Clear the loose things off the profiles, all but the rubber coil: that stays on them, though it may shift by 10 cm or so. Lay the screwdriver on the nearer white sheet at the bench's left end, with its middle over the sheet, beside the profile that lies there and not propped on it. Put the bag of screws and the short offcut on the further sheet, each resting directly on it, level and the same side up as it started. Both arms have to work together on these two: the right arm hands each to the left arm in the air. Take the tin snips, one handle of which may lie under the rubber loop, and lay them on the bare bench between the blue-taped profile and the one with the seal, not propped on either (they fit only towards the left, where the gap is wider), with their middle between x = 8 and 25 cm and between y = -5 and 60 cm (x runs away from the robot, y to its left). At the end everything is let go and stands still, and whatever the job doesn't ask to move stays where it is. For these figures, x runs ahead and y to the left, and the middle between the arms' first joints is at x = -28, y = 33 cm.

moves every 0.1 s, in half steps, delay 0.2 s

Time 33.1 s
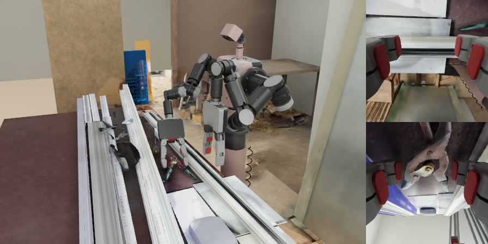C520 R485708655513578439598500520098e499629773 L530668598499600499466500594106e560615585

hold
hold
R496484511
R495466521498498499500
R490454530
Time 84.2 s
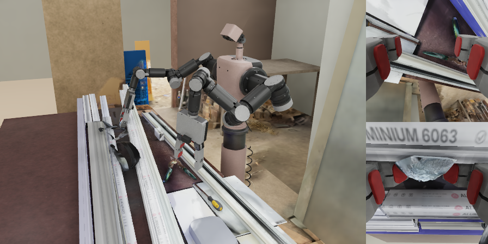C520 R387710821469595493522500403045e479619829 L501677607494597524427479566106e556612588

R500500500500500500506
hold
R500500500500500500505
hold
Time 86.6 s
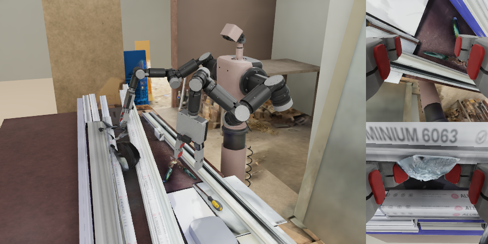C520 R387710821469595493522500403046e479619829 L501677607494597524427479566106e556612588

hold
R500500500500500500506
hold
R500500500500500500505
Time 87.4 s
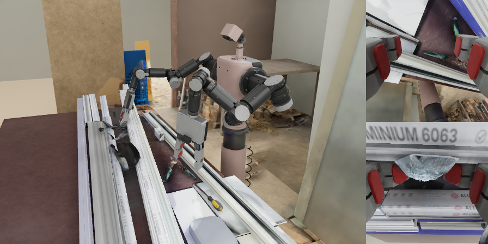C520 R387710821469595493522500403050e479619829 L501677607494597524427479566106e556612588

hold
hold
R500500500500500500507
hold
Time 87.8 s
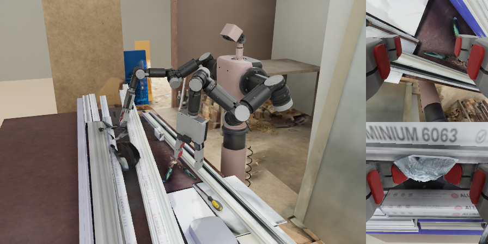C520 R387710821469595493522500403051e479619828 L501677607494597524427479566106e556612588

R500500500500500500512
hold
R499500502500500500511
hold
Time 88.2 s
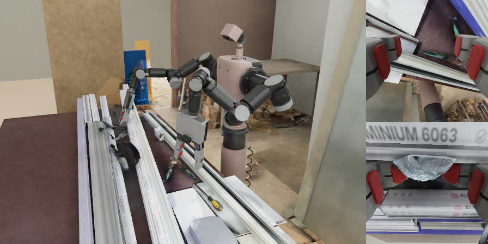C520 R387710821469595493522500403048e479619829 L501677607494597524427479566106e556612588

R500500500500500500510
hold
R500500500500500500508
hold
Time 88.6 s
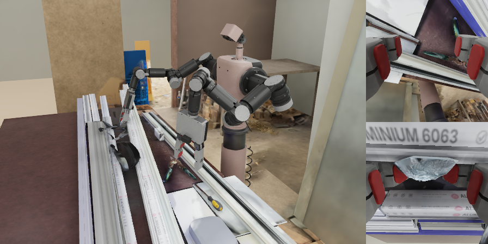C520 R387710821469595493522500403046e479619829 L501677607494597524427479566106e556612588

R500500500500500500505
hold
hold
R500500500500500500505
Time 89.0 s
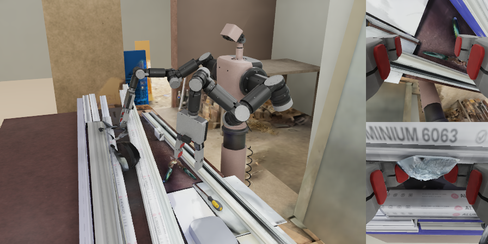C520 R387710821469595493522500403039e479619829 L501677607494597524427479566106e556612588

hold
R500500500500500500510
hold
R494488498500500500511
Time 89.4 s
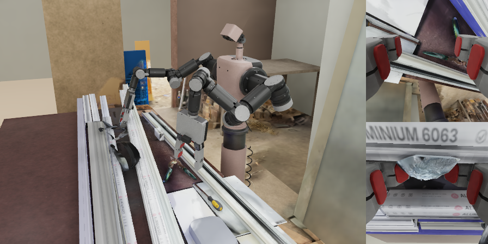C520 R387710821469595493523500403042e479618828 L501677607494597524427479566106e556612588

R487476495
R487468495500500500508
R489464496
R492450497
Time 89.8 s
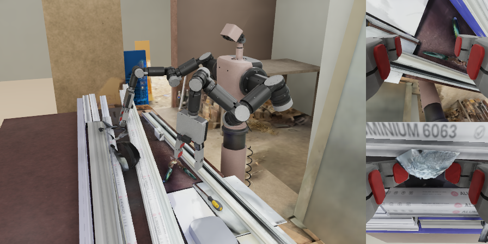C520 R386707820470595493522500403048e477614827 L501677607494597524427479566106e556612588

R499436497
R504428495499498502500
R505424491499496502507
R510426470497484508500
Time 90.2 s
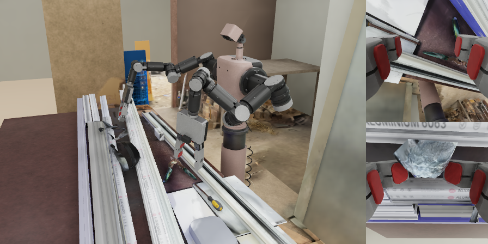C520 R386695819470595493524500403051e477609827 L501677607494597524427479566106e556612588

R518426447496474511512
R532438424494464513500
R540440404492456516511
R551464395493454514500
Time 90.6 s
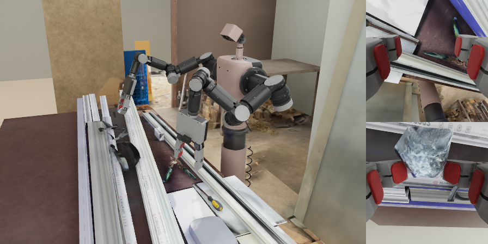C520 R389679808465592484541500409049e478613830 L501677607494597524427479566106e556612588

R555484390492456510509 Le497508508
R560496387493456508500 Le497508508
R560498387495456509507
R560500387496458507500
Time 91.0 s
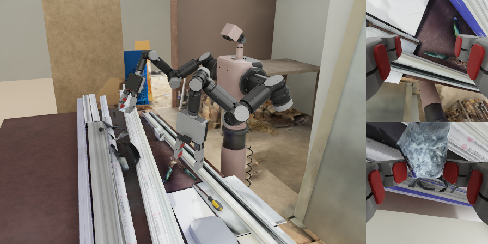C520 R400674785465588467569500427044e480622829 L501677607494597524427479566106e556612589

R560502387494458506505
R560502387494458506500
R561502385494458506500
R561502385494460506500e505518455
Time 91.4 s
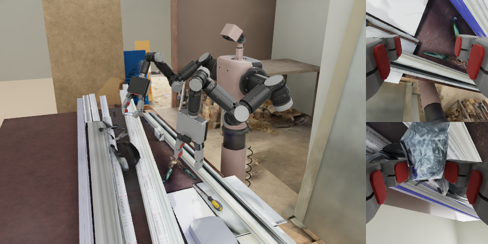C520 R413674761473585454588502452041e482627824 L501677607494597524427479566106e556613589

R562504388496462507500e506518451
R565506385496464507508
R564508389496466507500
R564510389496468505500 L492496518499504504500
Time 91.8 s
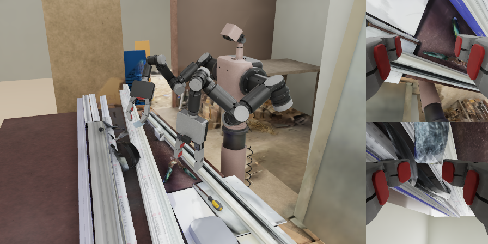C520 R426675736484582445598505479043e482630816 L501677607494597524427479566106e556613590

R564512389496470505500 L481494536500508506500
R566514389496472505500 L467488565501514511500
R567516390497472503500 L456484586501518515500
R567518390497474503500 L449480599501522515500
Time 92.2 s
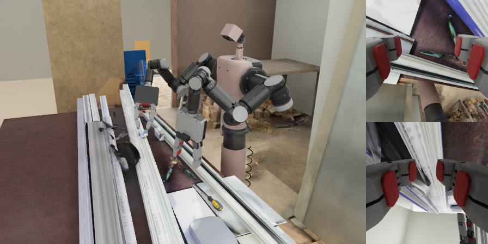C520 R438677715492580440600509499044e484631807 L498676612492597524431477569106e554614592

R567518392497478503500 L447480604501524515500
R566518394497478503500 L446478608500524517500
R566518394497478503500 L446480606500524519500
R557516408499480504500 L446478606500524519500
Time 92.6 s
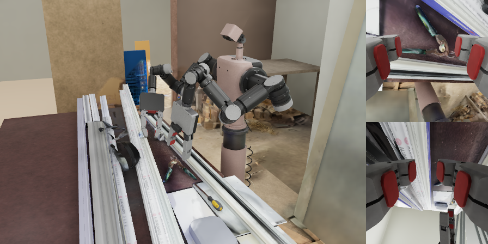C520 R454682689503578438597512519046e487629794 L487672636484595527448469579106e548614602

R550514422499484502500 L446480606500524517500e475490561
R536508445499488502500 L451480599501522515500e477488560
R526504462499492502500 L455482594501520515500
R510502482 L466486569501516511500
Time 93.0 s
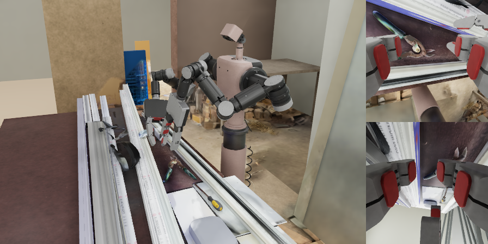C520 R464684672509578438594514531045e490625784 L475668658476592531467462587106e543612612

R502502494 L477490547500512506500
Re490494509 L488494521
Re490494511 L498498506
R497500503
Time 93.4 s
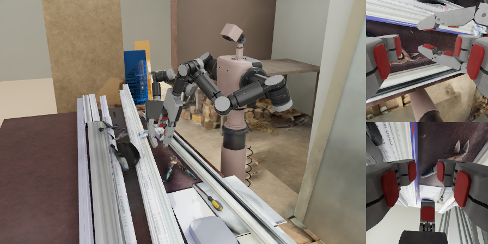C520 R465685670510578438594514532044e490624781 L470665668474591534477460589106e541610618

hold
hold
hold
hold
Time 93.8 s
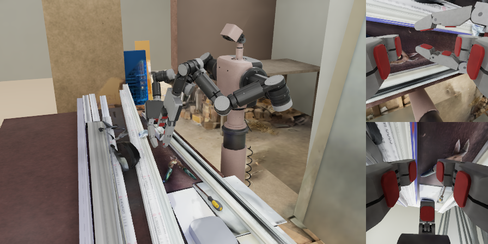C520 R465685670509578438594515532044e489623782 L470665669474590534477460589106e541610618

hold
hold
hold
hold
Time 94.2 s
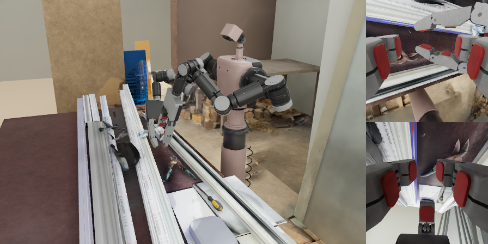C520 R465685670509578438593515532046e489623782 L470665669474590534477460589106e541610618

hold
hold
hold
hold
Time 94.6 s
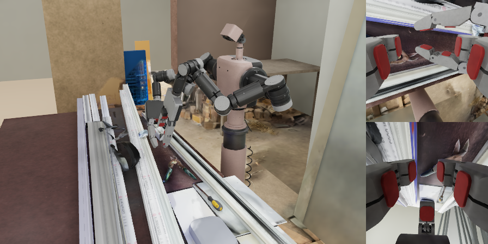C520 R465685670509578438593515532045e489623782 L470665669474590534477460589106e541610618

hold
hold
hold
hold
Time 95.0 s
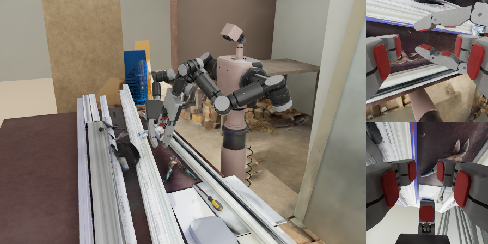C520 R465685670509578438593515532044e489623782 L470665669474590534477460589106e541610618

hold
hold
hold
hold
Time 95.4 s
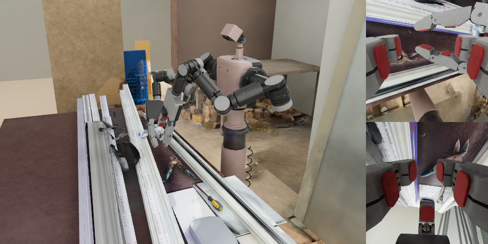C520 R465685670509578438593515532044e489623782 L470665669474590534477460589106e541610618

hold
hold
hold
hold
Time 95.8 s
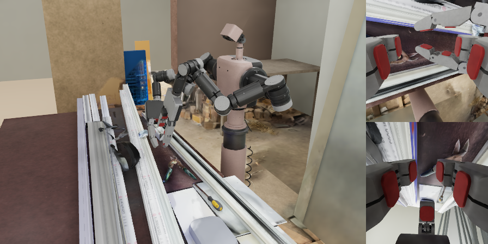C520 R465685670509578438593515532046e489623782 L470665669474590534477460589106e541610618

hold
hold
hold
hold
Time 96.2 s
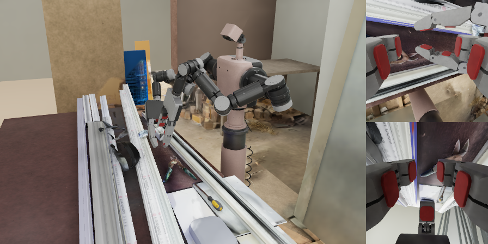C520 R465685670509578438593515532045e489623782 L470665669474590534477460589106e541610618

hold
hold
hold
hold
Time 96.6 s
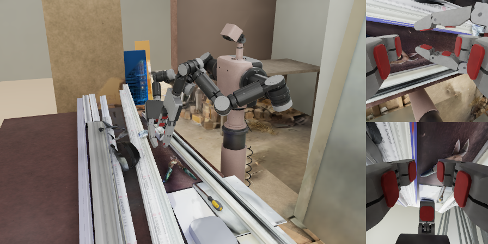C520 R465685670509578438593515532044e489623782 L470665669474590534477460589106e541610618

hold
hold
hold
hold
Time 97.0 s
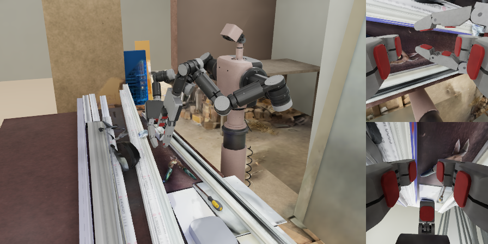C520 R465685670509578438593515532043e489623782 L470665669474590534477460589106e541610618

hold
hold
hold
hold
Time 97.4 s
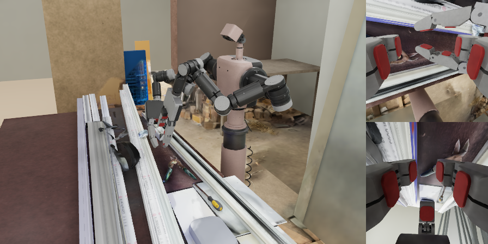C520 R465685670509578438593515532045e489623782 L470665669474590534477460589106e541610618

hold
hold
hold
hold
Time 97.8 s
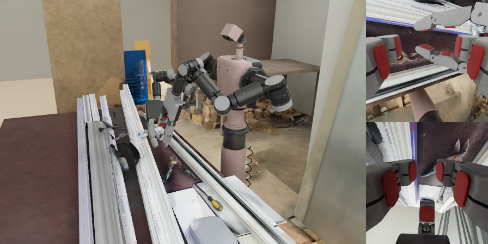C520 R465685670509578438593515532046e489623782 L470665669474590534477460589106e541610618

hold
hold
hold
hold
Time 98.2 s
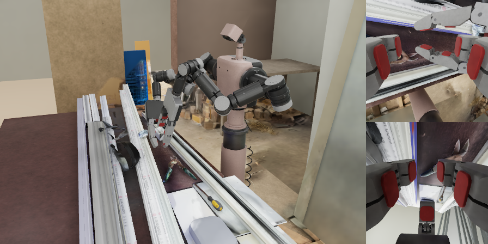C520 R465685670509578438593515532045e489623782 L470665669474590534477460589106e541610618

hold
hold
hold
hold
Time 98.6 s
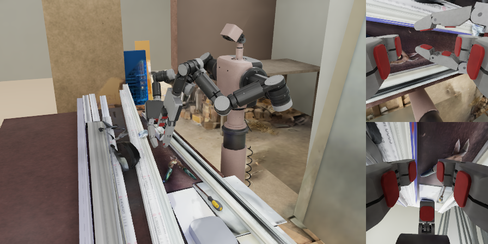C520 R465685670509578438593515532043e489623782 L470665669474590534477460589106e541610618

hold
hold
hold
hold
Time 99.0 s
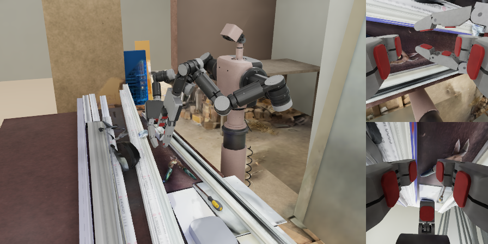C520 R465685670509578438593515532044e489623782 L470665669474590534477460589106e541610618

hold
hold
hold
hold
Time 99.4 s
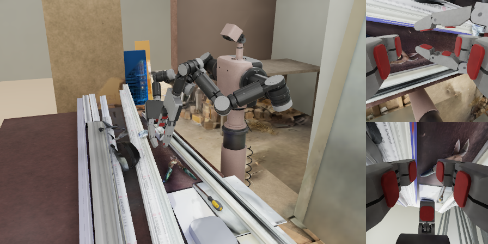C520 R465685670509578438593515532046e489623782 L470665669474590534477460589106e541610618

hold
hold
hold
hold
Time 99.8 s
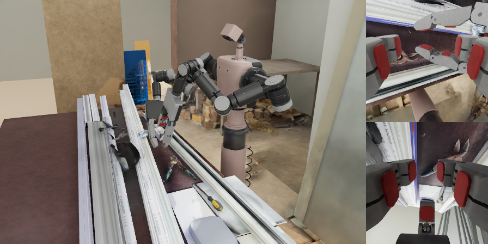C520 R465685670509578438593515532045e489623782 L470665669474590534477460589106e541610618

hold
hold
hold
hold
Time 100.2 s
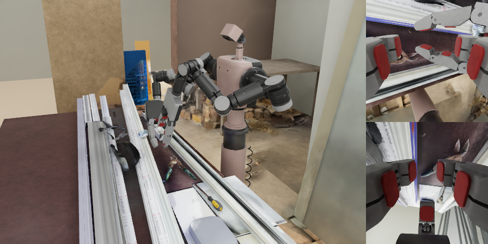C520 R465685670509578438593515532043e489623782 L470665669474590534477460589106e541610618

hold
hold
hold
hold
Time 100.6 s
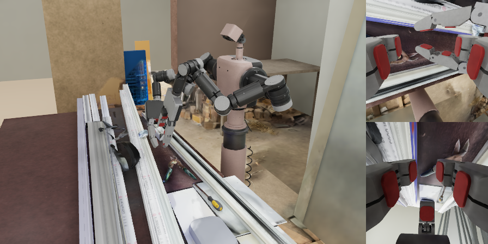C520 R465685670509578438593515532046e489623782 L470665669474590534477460589106e541610618

hold
hold
hold
hold
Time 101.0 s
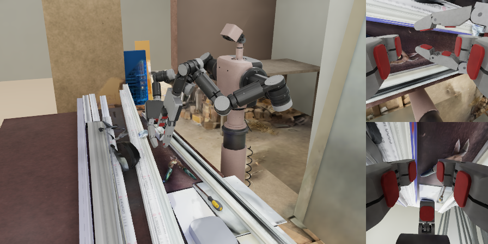C520 R465685670509578438593515532045e489623782 L470665669474590534477460589106e541610618

hold
hold
hold
hold
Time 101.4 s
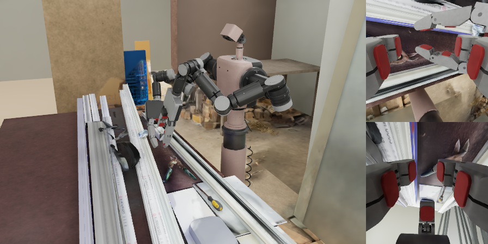C520 R465685670509578438593515532045e489623782 L470665669474590534477460589106e541610618

hold
hold
hold
hold
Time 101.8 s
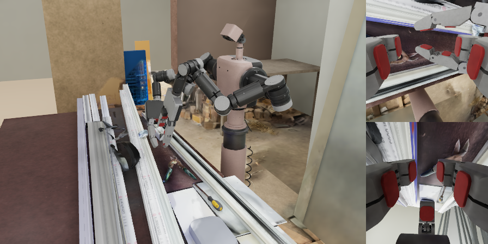C520 R465685670509578438593515532044e489623782 L470665669474590534477460589106e541610618

hold
hold
hold
hold
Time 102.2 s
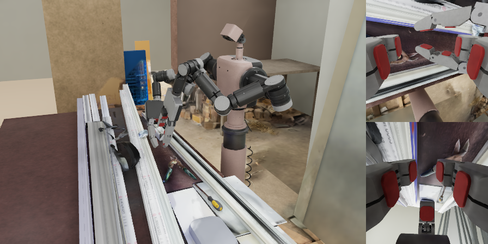C520 R465685670509578438593515532045e489623782 L470665669474590534477460589106e541610618

hold
hold
hold
hold
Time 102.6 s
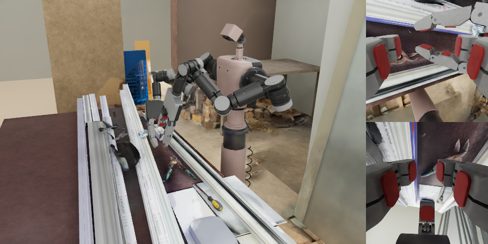C520 R465685670509578438593515532046e489623782 L470665669474590534477460589106e541610618

hold
hold
hold
hold
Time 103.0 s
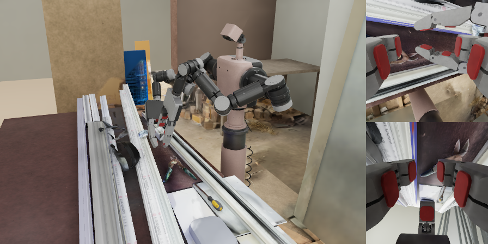C520 R465685670509578438593515532045e489623782 L470665669474590534477460589106e541610618

hold
hold
hold
hold
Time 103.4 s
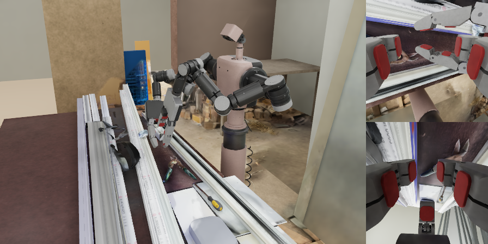C520 R465685670509578438593515532043e489623782 L470665669474590534477460589106e541610618

hold
hold
hold
hold
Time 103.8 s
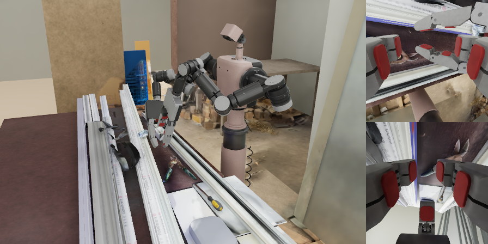C520 R465685670509578438593515532044e489623782 L470665669474590534477460589106e541610618

hold
hold
hold
hold
